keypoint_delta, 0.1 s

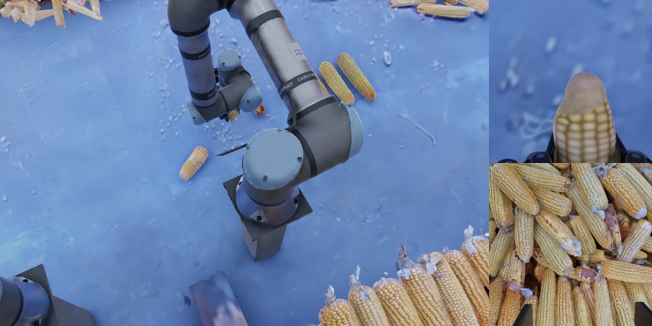R -385 567 -236, 20 89 -42, -90 -1 -45, 87. L -46 1348 862, 0 100 0, 80 0 60, 47. Camera 1410, 0 90 44, 100 0 0

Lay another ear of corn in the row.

R500500500504500502496500498 L530502546471501471530500529
